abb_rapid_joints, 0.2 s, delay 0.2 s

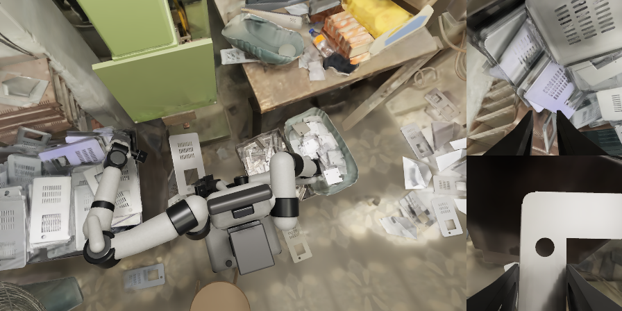R joints -11 42 -87 -133 -16 29 -1, 161 161 22, 20 86 -47, 96 -6 28, 39. L joints -76 98 -75 -123 -35 -4 -67, 359 418 212, 26 42 -87, -86 51 -1, 19. Camera -88 42 1302, 27 -7 -96, -26 -97 0
T_ROB_R: MoveAbsJ [-10.6,42.4,-87.2,-132.8,-15.9,28.6,-0.7], vmax, fine, tool0;
T_ROB_R: g_MoveTo 39.2;
T_ROB_L: MoveAbsJ [-76.3,97.6,-75.0,-123.2,-35.1,-4.0,-66.9], vmax, fine, tool0;
T_ROB_L: g_MoveTo 19.0;

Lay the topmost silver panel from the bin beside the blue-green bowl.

T_ROB_R: MoveAbsJ [-12.6,53.4,-84.1,-136.9,-12.9,23.2,0.7], vmax, fine, tool0;
T_ROB_R: g_MoveTo 0.0;
T_ROB_L: g_MoveTo 19.9;
